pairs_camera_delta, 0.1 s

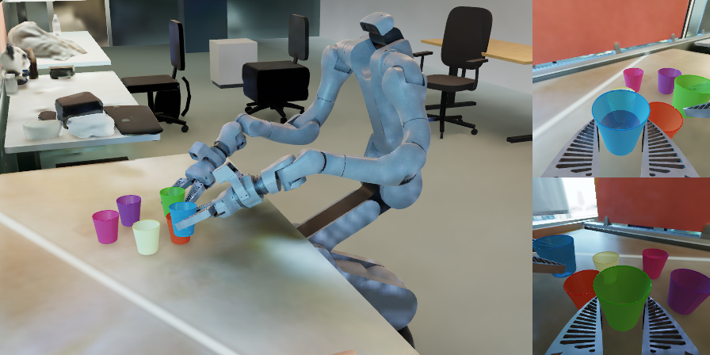R -288 85 1900, -53 68 -50, -80 -21 56, 72. L -230 121 1723, -87 41 28, 17 -28 94, 75. Base. Camera 813, 0 -94 -34

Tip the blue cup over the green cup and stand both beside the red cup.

R: position x=+1 y=+12 z=+5 grip=-11 | L: position x=+3 y=+24 z=+3 rotation rx=+2.8 ry=-0.9 rz=-0.6 grip=-11 | base forward=+0 left=+0 turn_left=+0.0
